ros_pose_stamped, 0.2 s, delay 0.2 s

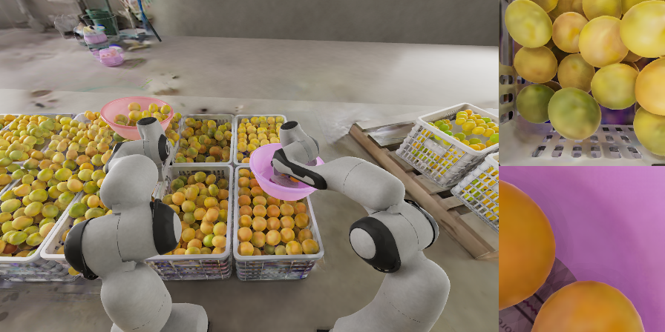R 615 -128 336, -1 -25 -97, 18 -95 25, 55. L 580 474 352, 4 0 -100, -100 -8 -4, 78. Camera -69 64 1083, 69 3 -72, 6 -100 1
right_pose: {position: {x: 0.6146, y: -0.1280, z: 0.3358}, orientation: {x: 0.988, y: 0.087, z: -0.018, w: 0.127}}
right_gripper: {position: 0.0547}
left_pose: {position: {x: 0.5799, y: 0.4740, z: 0.3522}, orientation: {x: -0.734, y: 0.679, z: -0.016, w: 0.014}}
left_gripper: {position: 0.0780}

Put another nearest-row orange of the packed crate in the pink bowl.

right_pose: {position: {x: 0.6160, y: -0.1286, z: 0.3354}, orientation: {x: 0.988, y: 0.087, z: -0.011, w: 0.129}}
right_gripper: {position: 0.0694}
left_gripper: {position: 0.0775}
